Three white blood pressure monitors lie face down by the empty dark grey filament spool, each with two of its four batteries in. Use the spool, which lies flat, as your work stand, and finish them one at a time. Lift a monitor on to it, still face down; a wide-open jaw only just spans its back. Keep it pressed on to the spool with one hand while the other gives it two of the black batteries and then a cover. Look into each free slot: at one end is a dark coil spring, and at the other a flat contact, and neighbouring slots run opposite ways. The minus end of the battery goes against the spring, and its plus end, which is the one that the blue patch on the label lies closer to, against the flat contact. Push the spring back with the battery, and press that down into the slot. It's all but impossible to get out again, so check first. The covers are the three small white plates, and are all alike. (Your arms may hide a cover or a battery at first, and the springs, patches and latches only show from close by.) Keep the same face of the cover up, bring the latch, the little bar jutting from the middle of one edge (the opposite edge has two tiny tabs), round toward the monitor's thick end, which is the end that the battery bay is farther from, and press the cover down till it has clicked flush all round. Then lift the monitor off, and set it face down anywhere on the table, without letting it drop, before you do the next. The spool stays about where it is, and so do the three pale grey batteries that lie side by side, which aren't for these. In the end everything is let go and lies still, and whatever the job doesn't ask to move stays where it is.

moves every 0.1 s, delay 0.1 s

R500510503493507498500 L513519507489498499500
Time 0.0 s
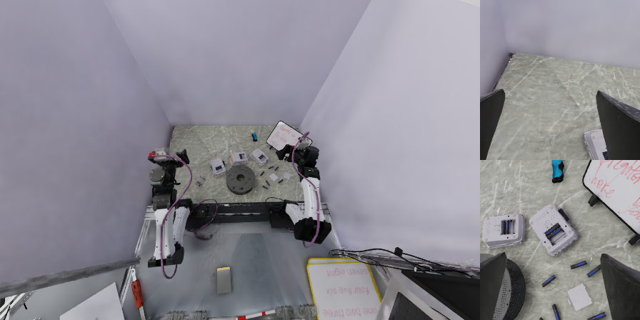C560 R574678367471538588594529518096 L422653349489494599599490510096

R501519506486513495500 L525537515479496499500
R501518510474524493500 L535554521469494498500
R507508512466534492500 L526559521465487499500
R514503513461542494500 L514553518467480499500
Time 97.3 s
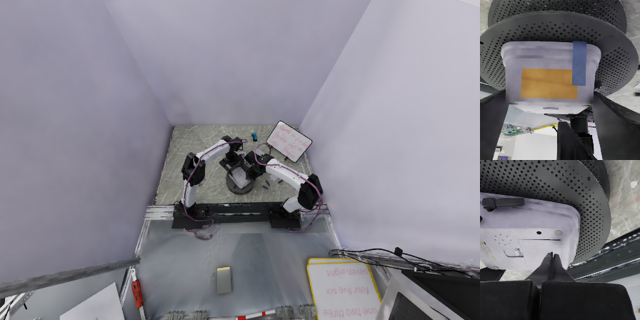C560 R520712336487598517562521425000 L502716349512598485576500565085

L481538502498499513490
R499505503500501499500 L481538503498499513490
R498510505498501499500 L481538503497499513490
R498513505498501498500 L481538502497499513490
R498513505497501498500 L481538502497499513490
R504518502499501496500 L481538502498499513490
R508521501499501494500 L481538503498499513490
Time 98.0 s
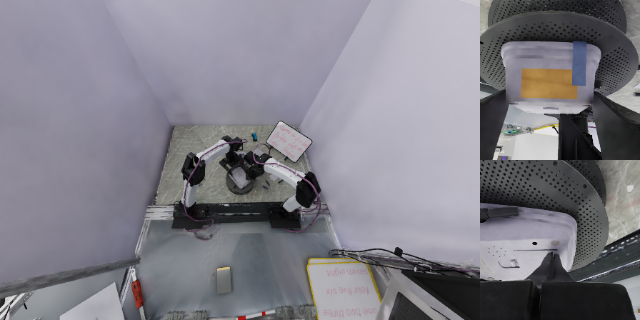C560 R520715336491599514562516423000 L502716349512598485576500565085

R512524500500501493500 L481538502497499513490
R513524499500501493500 L481538502497499513490
R516528499499501491500 L481538502497499513490
R519532498499501490500 L481538502497499513490
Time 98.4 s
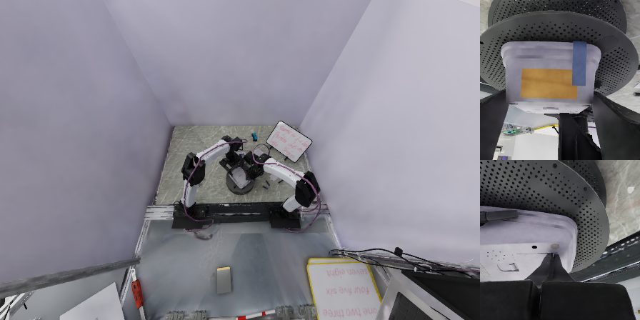C560 R520716336490599514562516423000 L502716349512598485576500565085

R521534497499502488500 L481538502497499513490
R523537497498502488500 L481538502497499513490
R524539497498502486500 L481538502498499513490
R526541496497502485500 L481538503498499513490
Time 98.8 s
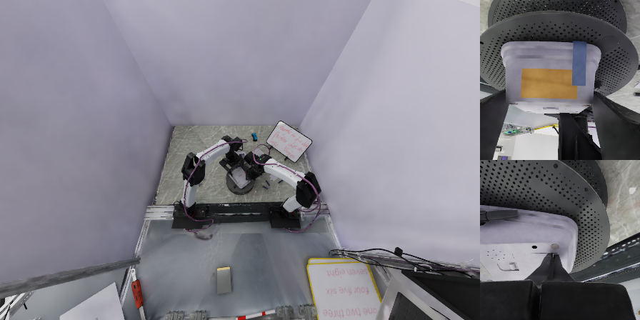C560 R520716336489598515562518424000 L502716349512598485576500565085

R528543496497502484500 L481538503498499513490
R529543496497502483500 L481538502497499513490
R529543496497502483500 L481538502497499513490
R528541497498502484500 L481538502497499513490
R528541496497502484500 L481538502497499513490
R528542497497502484500 L481538502497499513490
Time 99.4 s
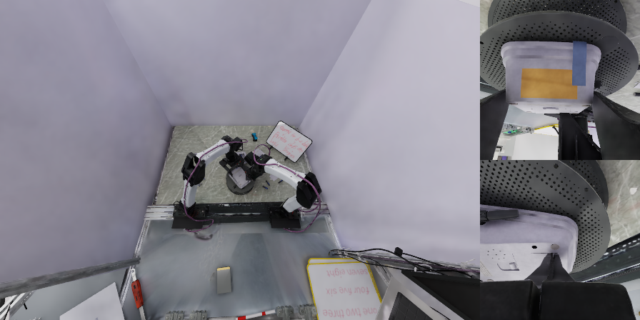C560 R520716336489598515562519424000 L502716349512598485576500565085

R528541497497502483500 L481538502497499513490
R528541497497502483500 L481538503498499513490
R528541497497502483500 L481538502498499513490
R528542496497502483500 L481538503498499513490
R520529498499502488500 L481538502497499513490
R512517500501501494500 L481538502497499513490
R503505502502501499500 L481538502497499513490
R496496504503500503500 L481538502497499513490
R497490502503501503500 L481538502497499513490
R499483501503501502500 L481538502498499513490
R504468511503495501500 L481538502497499513490
R509455520502489499500 L481538502498499513490
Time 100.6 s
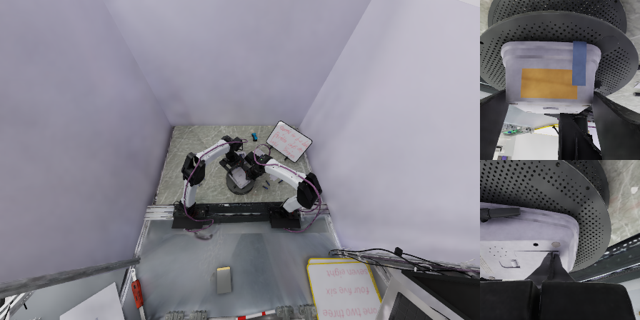C560 R520714337488598516562520424000 L502716349512598485576500565085

R520463538503477496500 L488522501497499508490
R530483548501467491500 L494506500498499502490
R537505551500458486500 L501490498498499497490
R537510552500453485500 L508475498498498491490
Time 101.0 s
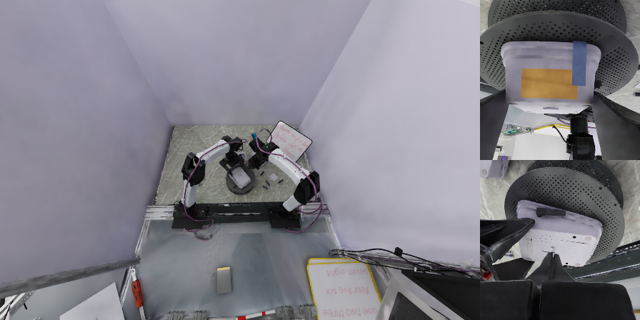C560 R525702352485597520573524436000 L502716349512598485576500565085

R534507553503449487500 L508473498498498491490
R533504555505447489500 L507472499499498492490
R532510551508443490527 L506474499499499493490
R530516547509440490527 L504475498499499494490
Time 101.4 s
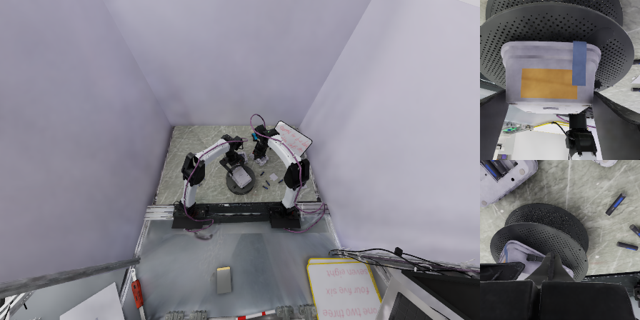C560 R535703371489598519595516472001 L502713350514598485576499565085

R525523540510437491540 L504476497498499494490
R519524542513435493537 L503477497498498494490
R516527545516435497540 L484481504498495494490
R514527548518435500540 L465484512498491495490
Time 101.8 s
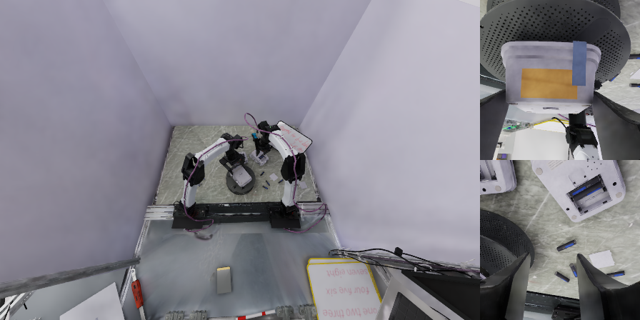C560 R544710382487598517596508527055 L502710350514598485576499565085

R508524539516451502533 L448486519499488495490
R501523526511468502522 L439488521499488496490
R494519514507482502508 L440491518500490497490
R491516507504490502500 L443494517500492497490
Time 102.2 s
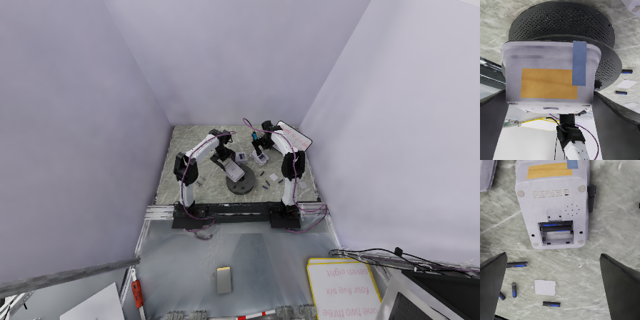C560 R549715391479595521576503565095 L487708357517598487566499575085

R492513505502494502500 L443497515499492498490
R492512503501496502500 L442497516499492498490
R493510503501497502500 L441498515499491498490
R493510502 L441498514499492499490
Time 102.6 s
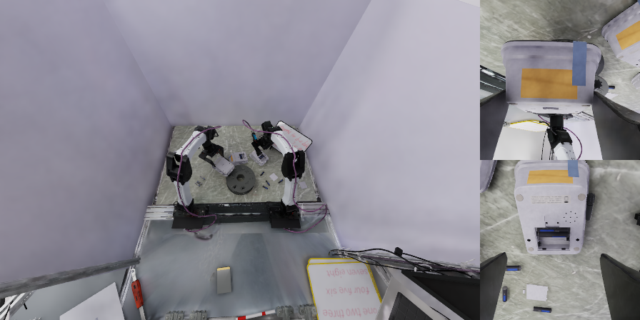C560 R549716393477595522572501569096 L468708365518598490556498583085

R493510502 L441499513499492499490
R493510501 L441500513498492499490
R494509500 L442501515498492498490
R495506501 L442502519498492498490
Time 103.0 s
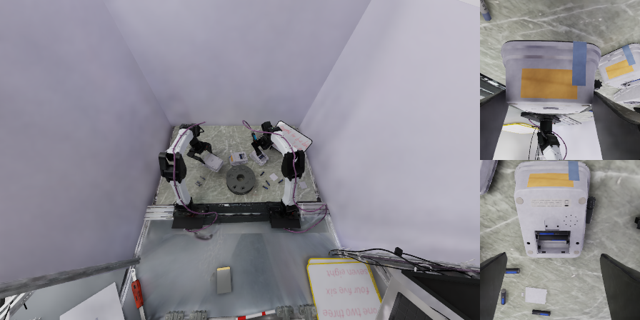C560 R549718393476595522572501570096 L449708370519598492545498589085

R497503501 L443504521498492498490
R498500501 L443505520498492499490
L443505518498492499490
L443504517498492498490
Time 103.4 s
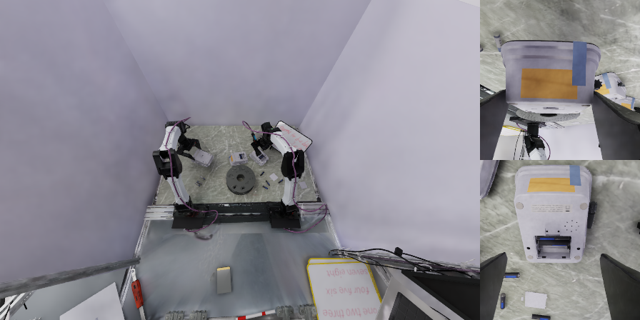C560 R548719393475594523571502570096 L430709378519598495534498594085

L462515510497495498490
L480526503497498498490
L498536495496501498490
L505542496497503497490
